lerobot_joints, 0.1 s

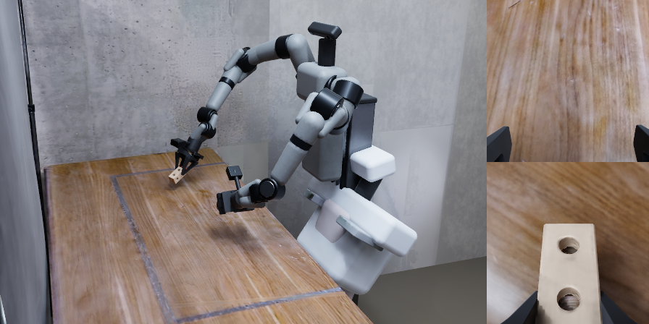R joints -62 55 -89 -89 70 14 5, 468 -234 69, 54 22 -81, 52 -85 11, 30. L joints 54 150 30 -108 79 -44 -38, 406 159 84, 8 -85 -53, -100 -6 -6, 69. Camera 927 1693 824, -33 -88 -34, -94 35 0
{"right_j1.pos": -61.6, "right_j2.pos": 54.8, "right_j3.pos": -88.8, "right_j4.pos": -89.5, "right_j5.pos": 69.5, "right_j6.pos": 13.7, "right_j7.pos": 4.6, "right_grip.pos": 33, "left_j1.pos": 54.5, "left_j2.pos": 149.9, "left_j3.pos": 29.5, "left_j4.pos": -107.7, "left_j5.pos": 78.7, "left_j6.pos": -43.7, "left_j7.pos": -37.6, "left_grip.pos": 77}

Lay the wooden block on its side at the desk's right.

{"right_j1.pos": -55.9, "right_j2.pos": 56.4, "right_j3.pos": -86.6, "right_j4.pos": -87.8, "right_j5.pos": 72.0, "right_j6.pos": 4.1, "right_j7.pos": 8.8, "right_grip.pos": 0, "left_j1.pos": 54.5, "left_j2.pos": 149.9, "left_j3.pos": 29.5, "left_j4.pos": -107.7, "left_j5.pos": 78.7, "left_j6.pos": -43.7, "left_j7.pos": -37.6, "left_grip.pos": 78}
